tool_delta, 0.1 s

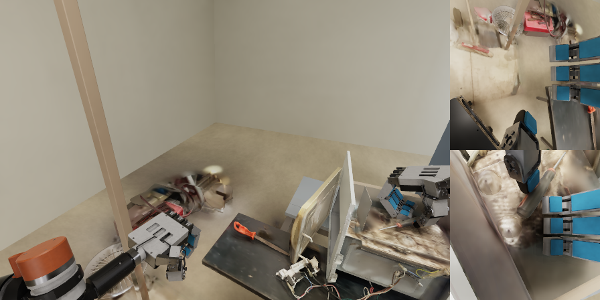R 523 437 460, 18 94 -28, 7 -30 -95, 17, tips -98 -68 134, -88 -95 124, -65 -115 124, -39 -129 119. L -124 562 418, -9 99 5, 4 -5 100, 41, tips -100 64 136, -102 120 137, -74 133 135, -44 142 127. Base. Camera 675, 0 43 90, 100 -1 0

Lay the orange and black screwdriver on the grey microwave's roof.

R500500500500500500510i500499501m498497502r498497503 L500500500500500500499t501500500i500500500m500499500r500499500 B500500500
